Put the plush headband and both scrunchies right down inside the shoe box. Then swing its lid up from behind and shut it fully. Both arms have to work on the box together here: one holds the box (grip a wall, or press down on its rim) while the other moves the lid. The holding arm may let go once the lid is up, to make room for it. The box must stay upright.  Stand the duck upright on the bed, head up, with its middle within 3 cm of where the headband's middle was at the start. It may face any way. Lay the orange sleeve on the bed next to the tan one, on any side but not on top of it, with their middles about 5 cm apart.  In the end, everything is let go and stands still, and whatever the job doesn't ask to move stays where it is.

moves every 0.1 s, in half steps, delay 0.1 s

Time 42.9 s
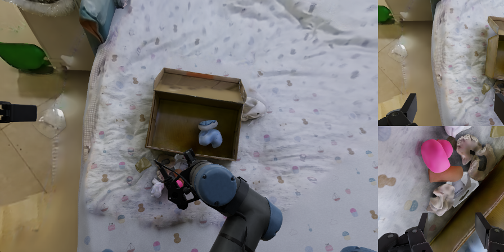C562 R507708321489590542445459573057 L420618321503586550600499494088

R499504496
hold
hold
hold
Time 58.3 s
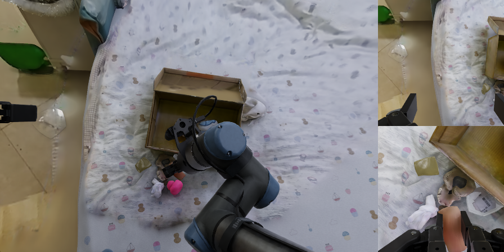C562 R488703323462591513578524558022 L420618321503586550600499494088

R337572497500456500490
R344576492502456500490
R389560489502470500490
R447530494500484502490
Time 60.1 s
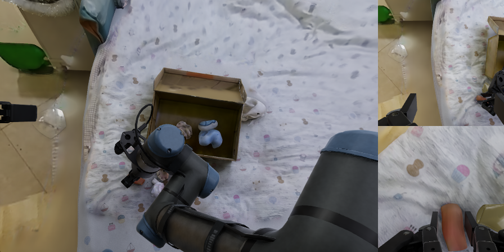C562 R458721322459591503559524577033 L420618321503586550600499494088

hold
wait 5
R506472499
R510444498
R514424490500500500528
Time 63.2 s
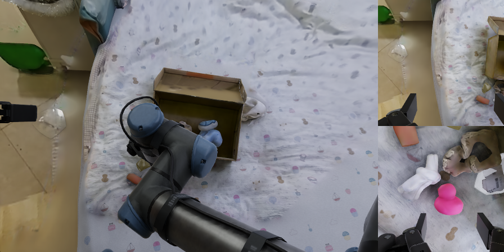C562 R491709315514598489563500578061 L420618321503586550600499494088

hold
R502510500497502497500
R501522498494502491500
R503532497491502490500
R501534498491502490500
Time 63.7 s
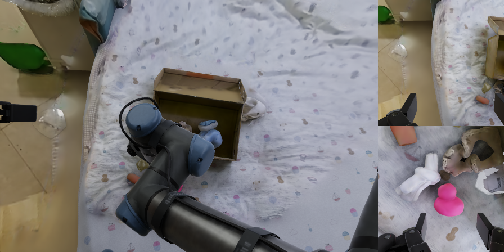C562 R491712315517597486563500577061 L420618321503586550600499494088

R502524500492502494500
R504522499
R505524497
R507534494
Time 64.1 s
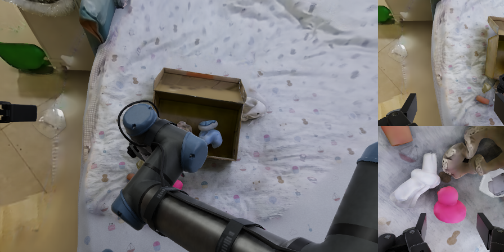C562 R492716314520597483564500577061 L420618321503586550600499494088

R507536494
R507530494
R505522495
R505518495
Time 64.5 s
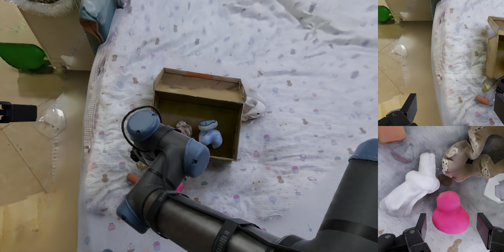C562 R493721314520597483564500577061 L420618321503586550600499494088

R503514497500500500460
R501508498500500500460
R500504500500500500460
R500502498500500498460
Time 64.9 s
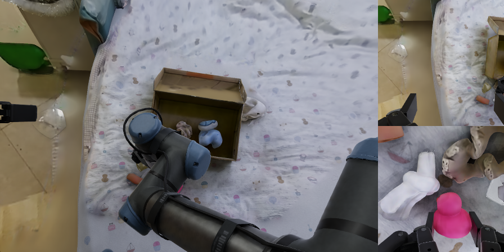C562 R493722313520597483564501577039 L420618321503586550600499494088

R500502498500500498461
R500502500500500500461
R500502502500500500461
hold
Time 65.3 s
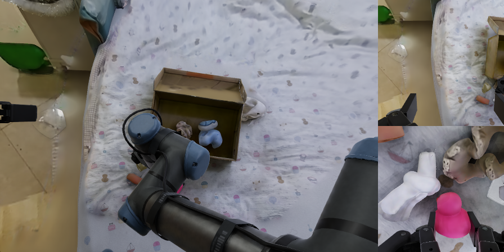C562 R493723313520597483564500577039 L420618321503586550600499494088

hold
hold
hold
R500478500506500507490
R500458500510500514490
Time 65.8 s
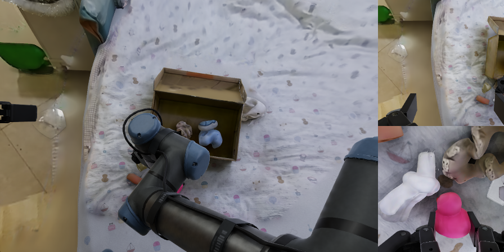C562 R493722313520597483564500577039 L420618321503586550600499494088

R505446497516500523490
R509452496516498525490
R517460494519500528490
R521466493521500530490
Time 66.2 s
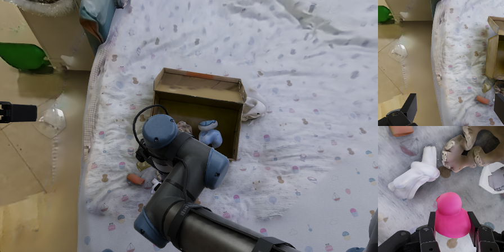C562 R495713313505600494564502577039 L420618321503586550600499494088

R524468490522500534490
R526468490522500534490
R515480494513500522490
R506490499506500507490
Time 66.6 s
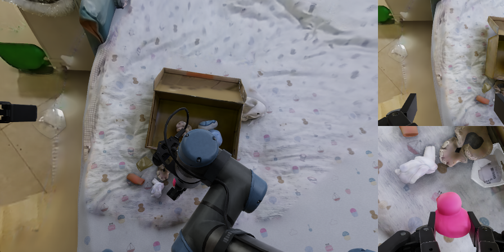C562 R499708311485599507563504577039 L420618321503586550600499494088

R498498500
hold
hold
hold
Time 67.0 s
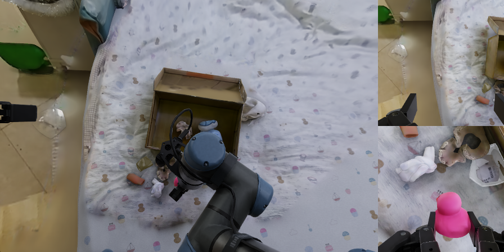C562 R499708311486599507563504577039 L420618321503586550600499494088

hold
R509504502507500511490
R519510504513500520490
R528512506516500523490
R528512506516500523490
R528512506516500525490
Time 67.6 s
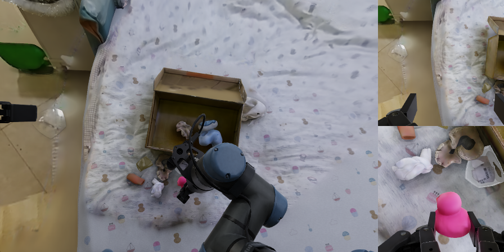C562 R503710312473595516563505578039 L420618321503586550600499494088

R528514504516500523490
R526514506516500523490
R528514506516500523490
R528514506516500523490
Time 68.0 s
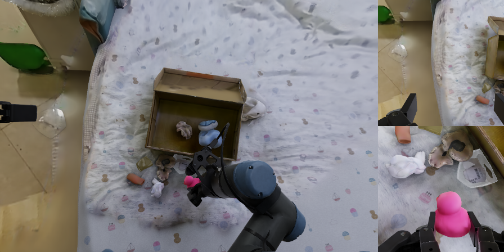C562 R507712313458587526561507579039 L420618321503586550600499494088

R528514504515500521490
R528514504516500523490
R528514504516500523490
R530516505516500523490
